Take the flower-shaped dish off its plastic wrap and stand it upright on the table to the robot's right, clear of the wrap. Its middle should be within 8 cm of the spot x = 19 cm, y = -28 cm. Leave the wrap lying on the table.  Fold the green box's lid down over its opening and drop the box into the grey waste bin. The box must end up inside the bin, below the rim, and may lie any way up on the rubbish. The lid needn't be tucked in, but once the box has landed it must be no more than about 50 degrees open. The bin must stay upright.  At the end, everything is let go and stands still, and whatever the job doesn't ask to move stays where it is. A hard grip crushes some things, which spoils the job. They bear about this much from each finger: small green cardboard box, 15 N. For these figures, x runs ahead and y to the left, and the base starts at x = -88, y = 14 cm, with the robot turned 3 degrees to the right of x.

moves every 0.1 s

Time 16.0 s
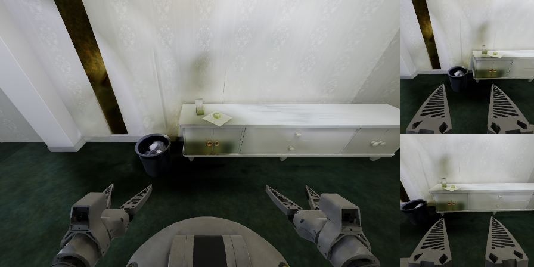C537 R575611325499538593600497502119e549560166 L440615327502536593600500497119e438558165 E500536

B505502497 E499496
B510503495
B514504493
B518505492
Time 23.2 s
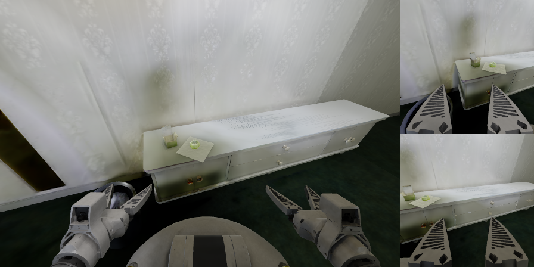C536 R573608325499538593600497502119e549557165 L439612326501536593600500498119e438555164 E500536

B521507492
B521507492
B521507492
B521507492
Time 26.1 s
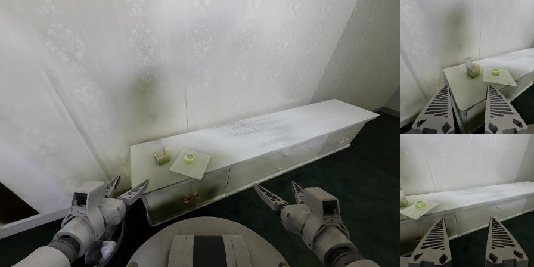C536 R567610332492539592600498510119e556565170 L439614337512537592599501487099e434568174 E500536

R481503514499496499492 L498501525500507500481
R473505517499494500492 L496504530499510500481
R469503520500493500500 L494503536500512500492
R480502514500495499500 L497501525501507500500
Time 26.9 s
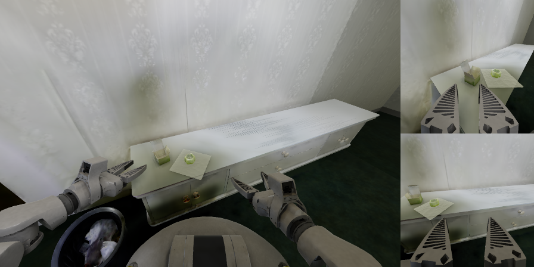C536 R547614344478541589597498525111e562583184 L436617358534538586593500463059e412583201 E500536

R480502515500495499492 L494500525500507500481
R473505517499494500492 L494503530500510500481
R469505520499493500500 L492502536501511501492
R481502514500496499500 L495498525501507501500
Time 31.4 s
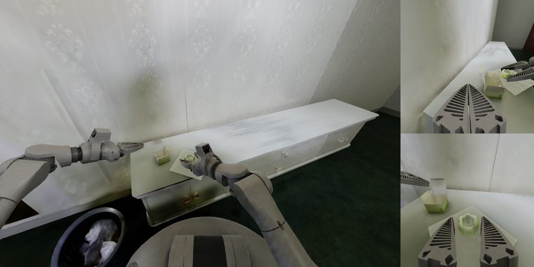C536 R487630385447547570580500561076e555606246 L429621391565540565571499430000e390572251 E500536

R501499503
R502500502501500500495
R502501501501500500495
R502502500500500500492
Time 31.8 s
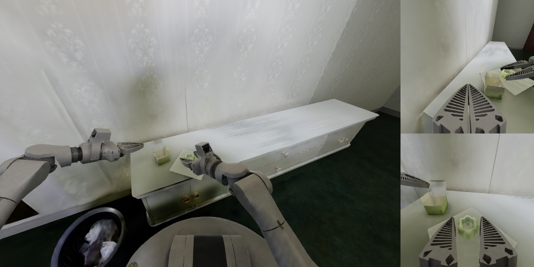C536 R486629385446546571579499561070e555606246 L429621391565540565571499430000e390572251 E500536

R502503500499501499492
R502503500499501499492
R501501500500500500492
R500500500500500500492
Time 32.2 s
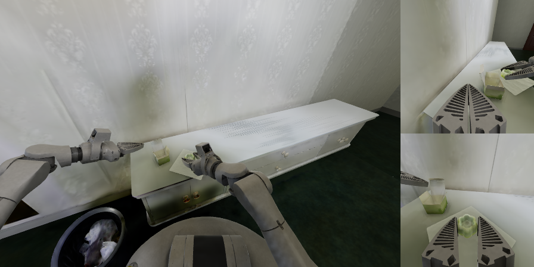C536 R487630385447547571580499560056e555606246 L429621391565540565571499430000e390572251 E500536

R499499500500500500492
R500500500500500500492
R500500500500500500492
R500500500500500500495
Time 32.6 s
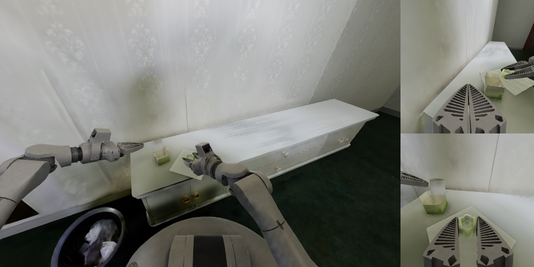C536 R487630385447547571580499560051e555606246 L429621391565540565571499430000e390572251 E500536

R500500500500500500495
R500480500500500500506
R500460500
R499467501
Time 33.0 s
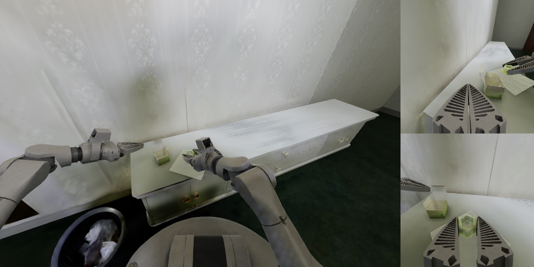C536 R488624385447547571580499560051e554605249 L429621391565540565571499430000e390572251 E500536

R498487502
hold
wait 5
R513500508500501500500
R525500517500503500500
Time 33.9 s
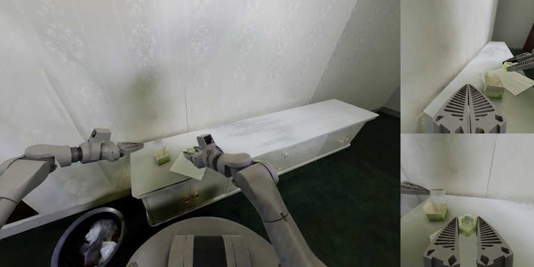C536 R490620387448547571581499559051e554605251 L429621391565540565571499430000e390572251 E500536

R531500522500504500500
R529499521500504501500
R530498522501504500500
R529498521501503500500
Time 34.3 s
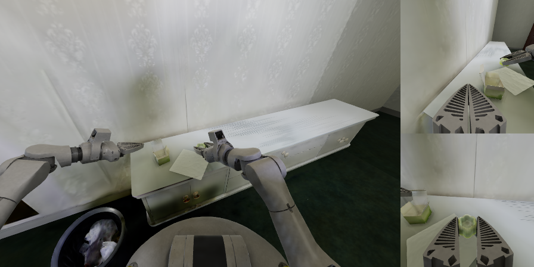C536 R503621396452547574584499554051e556605255 L429621391565540565571499430000e390572251 E500536

R529498521500503500500
R530498522500504500500
R530498522501504501500
R530499521501503501500
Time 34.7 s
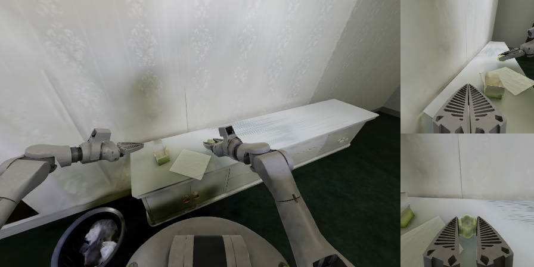C536 R515621404456547577587499550051e559604260 L429621391565540565571499430000e390572251 E500536

R530499521500503500500
R530498522500504500500
R530497522501504500500
R530497522501504500500
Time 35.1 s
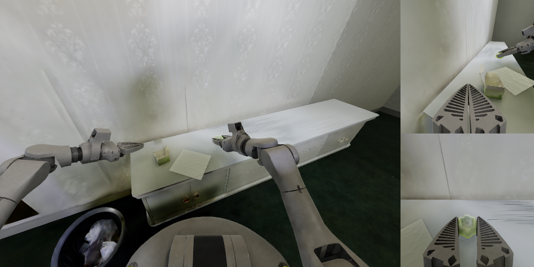C536 R527621413461547579589499545051e561603265 L429621391565540565571499430000e390572251 E500536

R530497522501504500500
R530498522500503501500
R528500521500503501500
R526500519501504500500
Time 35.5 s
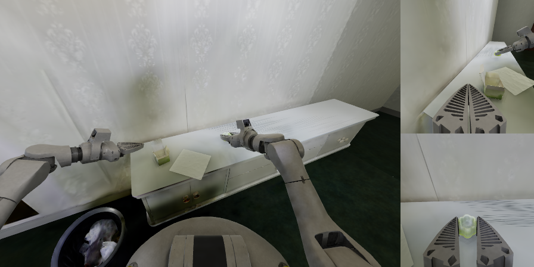C536 R539622421465547581591499540051e564601271 L429621391565540565571499430000e390572251 E500536

R515499512
R509505507
R506511504
R504513502
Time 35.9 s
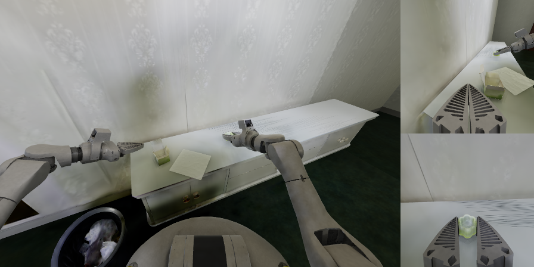C536 R542624424466547582592499539051e564600272 L429621391565540565571499430000e390572251 E500536

R503512501
R503511500
R503509500
R503508500
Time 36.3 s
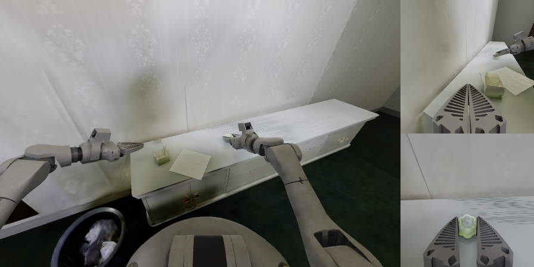C536 R542628424466547582592499539051e564601271 L429621391565540565571499430000e390572251 E500536

R503507500
R503507500
R503507500
R502506499
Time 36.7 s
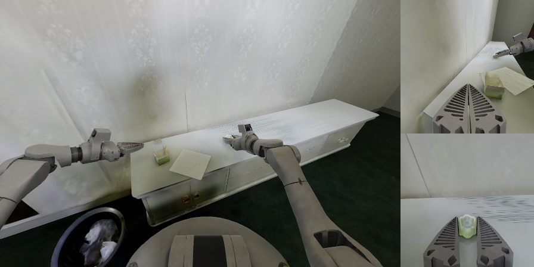C536 R543630424466547582592499539051e564601271 L429621391565540565571499430000e390572251 E500536

R502504499
R502502499
R502501499
R502501499
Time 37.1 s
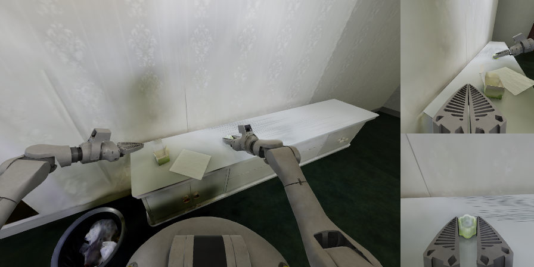C536 R543630424466547582592499539051e564601271 L429621391565540565571499430000e390572251 E500536

R502501500
hold
hold
hold
hold
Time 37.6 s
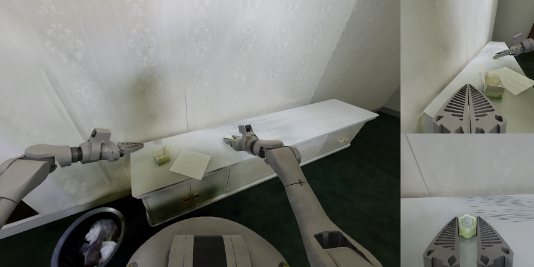C536 R543630424466547582592499539051e564601271 L429621391565540565571499430000e390572251 E500536

R500500500500500500531
R500500500500500500531
R500500500500500500519
hold
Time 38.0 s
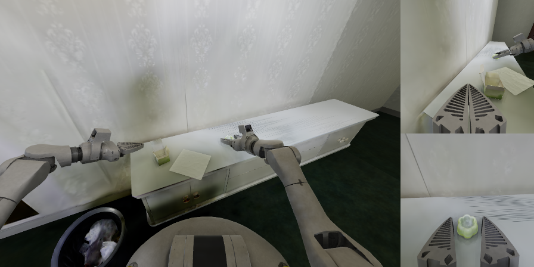C536 R543630424466546582592499539080e565601270 L429621391565540565571499430000e390572251 E500536

hold
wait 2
R506486483
R512471467
R514467458
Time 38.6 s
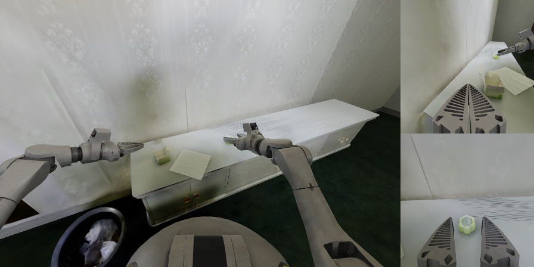C536 R547622416466546582592499539081e567602266 L429621391565540565571499430000e390572251 E500536

R514468457
R508483474
R502497490
R499503497
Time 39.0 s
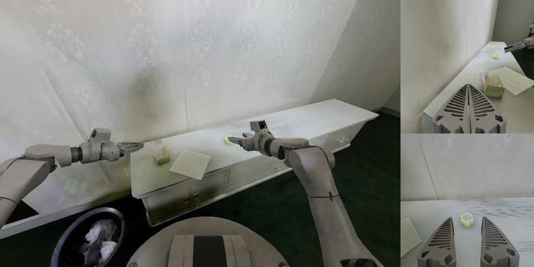C536 R549615408466546582592499539081e570604261 L429621391565540565571499430000e390572252 E500536

R500502499
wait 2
L511502506
L522504512
L528503516
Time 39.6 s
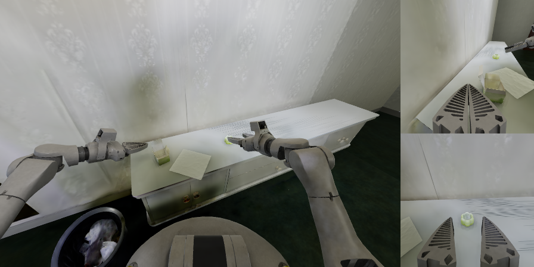C536 R549615408466546582592499539081e570604261 L434622394565540565571499430000e391573253 E500536

L527502517500499500500
L516500510
L506499504
L505497494
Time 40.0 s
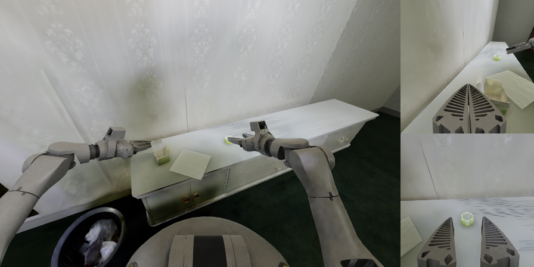C536 R549615408466546582592499539081e570604261 L440622397564539566572499430000e392575255 E500536

L509493486
L512491482
L512491483498500501500
L512491484494500505500
